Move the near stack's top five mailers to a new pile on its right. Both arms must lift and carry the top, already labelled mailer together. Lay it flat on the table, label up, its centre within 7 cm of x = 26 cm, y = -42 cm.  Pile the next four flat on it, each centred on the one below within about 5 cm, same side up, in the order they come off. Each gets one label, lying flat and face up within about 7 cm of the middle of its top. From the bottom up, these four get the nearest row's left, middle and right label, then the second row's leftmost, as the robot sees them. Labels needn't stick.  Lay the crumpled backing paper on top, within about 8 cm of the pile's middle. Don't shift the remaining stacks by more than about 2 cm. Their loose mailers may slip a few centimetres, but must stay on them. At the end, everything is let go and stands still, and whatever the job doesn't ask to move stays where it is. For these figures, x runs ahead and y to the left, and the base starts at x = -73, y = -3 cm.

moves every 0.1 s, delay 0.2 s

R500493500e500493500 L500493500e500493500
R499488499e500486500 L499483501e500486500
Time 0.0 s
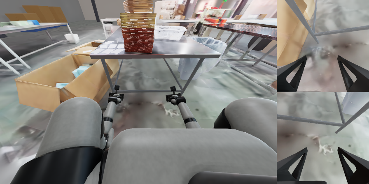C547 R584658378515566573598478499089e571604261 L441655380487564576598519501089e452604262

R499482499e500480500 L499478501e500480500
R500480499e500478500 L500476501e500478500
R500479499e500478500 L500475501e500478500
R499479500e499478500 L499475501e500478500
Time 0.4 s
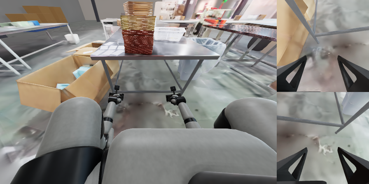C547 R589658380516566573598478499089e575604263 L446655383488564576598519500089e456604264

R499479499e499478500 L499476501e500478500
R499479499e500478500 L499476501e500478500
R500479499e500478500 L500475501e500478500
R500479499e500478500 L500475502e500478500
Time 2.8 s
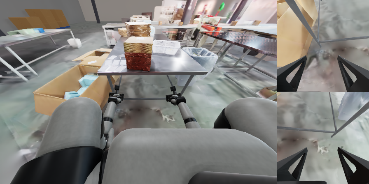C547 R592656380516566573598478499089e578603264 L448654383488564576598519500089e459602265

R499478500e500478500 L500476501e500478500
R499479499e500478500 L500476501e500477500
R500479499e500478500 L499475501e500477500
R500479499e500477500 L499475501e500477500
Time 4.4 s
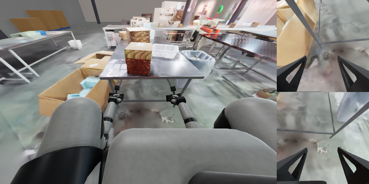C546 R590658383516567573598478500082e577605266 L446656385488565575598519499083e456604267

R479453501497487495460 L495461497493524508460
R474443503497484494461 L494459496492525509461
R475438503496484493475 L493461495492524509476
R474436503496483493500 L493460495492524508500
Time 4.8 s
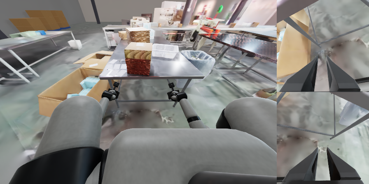C546 R582645383509569572595473514015e583602266 L445644384504571570592525469013e441597266

R473436503496483494500 L493460495492524508500
R474436502496483493500 L493459495492524509500
R474436502497483493500 L495458495493525509500
R473436500497483493500 L494458494493525509500
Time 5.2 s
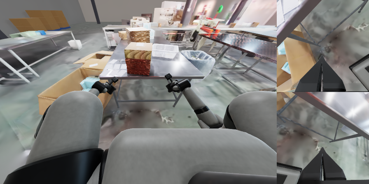C546 R572624383500572569588467534000e592594272 L444632382517579559576528442000e426583268

R473436497496483493500 L492459493493525509500
R470437492496482492500 L492460493492524509500
R471437488497482492500 L490462492492523509500
R469441480497483493500 L491462490492524508500
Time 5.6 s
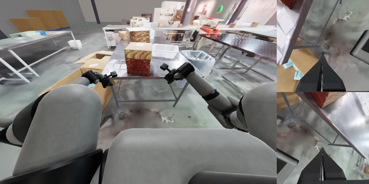C546 R560602382491577563574463556000e601575283 L444616379528586542547526416000e417564271

R469444476496484493500 L492462489492524508500
R466449469496484493500e502438508 L490452484495517507500
R467451466497485493500 L491442479497510504500
R467455461498486493500 L490436473498508503500
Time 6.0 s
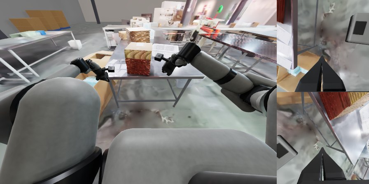C546 R545578373483582554551460576000e604550289 L441600374529594520511518402000e415549272

R466460458497486494500 L490434471499507504500
R465464454496486494500 L490439467498507504500
R466464454497486494500e488448496 L490441465497507504500
R467467456497487495500e487450494 L490445467498507504500
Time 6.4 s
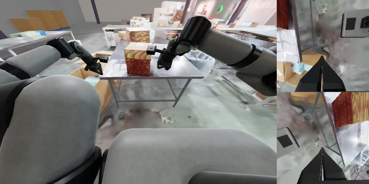C546 R531562358480586547531460586000e603531290 L438576363528595514499515401000e412533265

R470467463499488495500 L491447470499506503500
R475473470500490495500 L492457474498505503500
R477482470498490496500 L493463478498504503500
R485496479498494498500 L496482486499503501500
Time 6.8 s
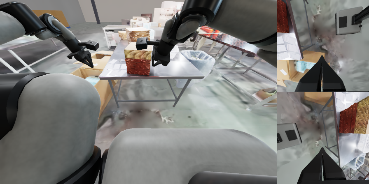C546 R521552344479589541516462591000e599515288 L436558352526596509490512401000e412517256

R492507488498497499500e496490497 L496497491
R497509494e498493497 L497503495
L499502498
R503494505
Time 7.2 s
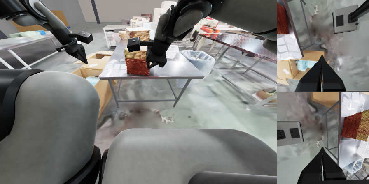C546 R514550334478591536505464593000e595510288 L435549346524597507485511402000e414509251

R503496504
R503497504
R502497502
R501498501
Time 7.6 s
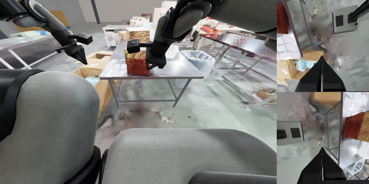C546 R513551334478591534504466594000e595509288 L434550345524597506486510402000e414508251

hold
hold
hold
Le500499500
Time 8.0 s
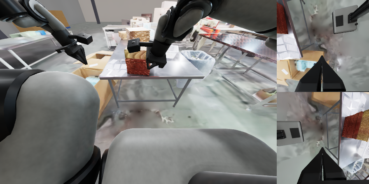C546 R514550334479591535505465594000e595509287 L434550345524597506486510402000e414508251

L500498501501500499500e500499499
L499496502501500497500e500499499
L499494502502499495500e500500499
L499492504502498494500e501500499
L502492505502499493500e501500500
L504491506503500493500e502499501
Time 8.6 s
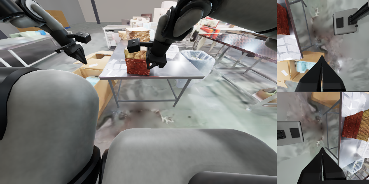C546 R514550334479591535505465593000e595509287 L434550345529595507487511401000e415508250

L505495504502500493500e505497501
L508499504501500493500e507496503
L511493506502501496500e509493504
L513486508504503498500e510490504
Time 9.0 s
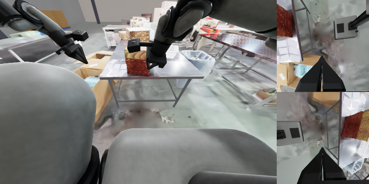C546 R514550334479591535505465593000e595509287 L435551346539592508490513401000e415508251

L512490506503503500500e510489504
L509498503501502502500e511488504
L507499501500503504500e512487504
L503496501500502506500e513486502
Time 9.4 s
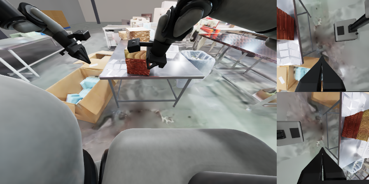C546 R514550334479591536505465593000e595509287 L438550348543590508489514402000e418506252

L499494500501502507500e513485501
L496494499501501508500e513485499
L493494499501500509500e513486498
L492492499501500508500e512487498
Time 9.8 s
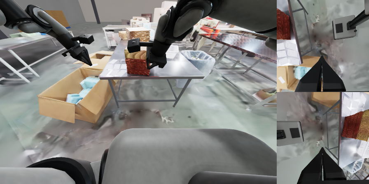C546 R514550334479591536505465593000e595509287 L438553346536593505486511402000e423501253

L492492499501500507500e510489498
L491494499501500506500e507492498
L495495500501500504500e505494498
L498497500e502497499
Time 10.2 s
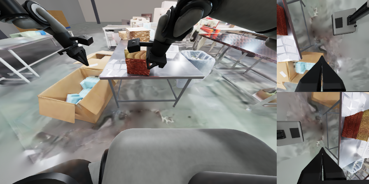C546 R514550334479591536505465593000e595509287 L435552345528596505486509401000e427498252

L499498500
L499498500
L498499500
hold
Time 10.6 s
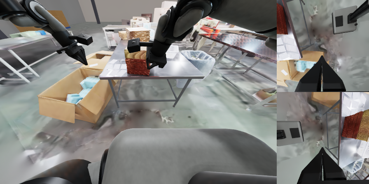C546 R514550334479591536505465593000e595509288 L434551345525597506485510402000e428497252

B505499500
B509498500
B514497500
B518496500
B519495500
B519495500
B519495499
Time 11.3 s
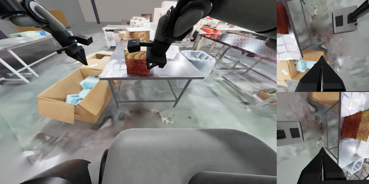C546 R512549335478591535504465593000e594507289 L433550346525597506486510401000e427495252

B519495499
B519495500
B519494500
B519494500
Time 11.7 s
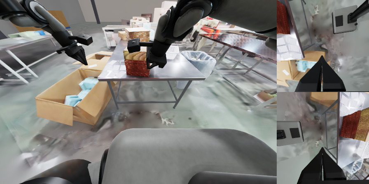C546 R513548335478591535504465593000e596506289 L434549345524597506486510401000e429494251

B519494500
B519495500
B519495500
B519495500
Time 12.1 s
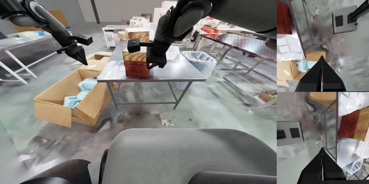C546 R514547330479591535505465593000e596505284 L434548341525597506486510401000e429494247

B519495499
B519495499
B520495500
B520495500
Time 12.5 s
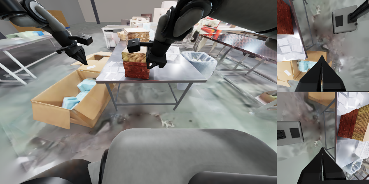C546 R512548335479591536507465593000e593506287 L433549348525597505484510402000e425494254

B520495499
B519495499
B519495500
B519494500
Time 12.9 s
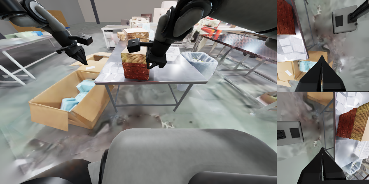C547 R513551335479591536506465593000e594509287 L433551347525597505484510402000e426497253

B519494500
B519494500
B519495500
B519495499
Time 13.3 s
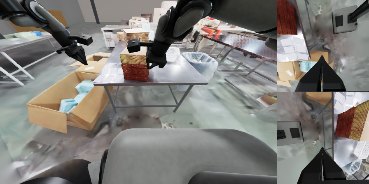C546 R509546332479591536505465593000e590504285 L429547344525597506485510402000e423492250

B519495499
B519495500
B519495500
B519495499
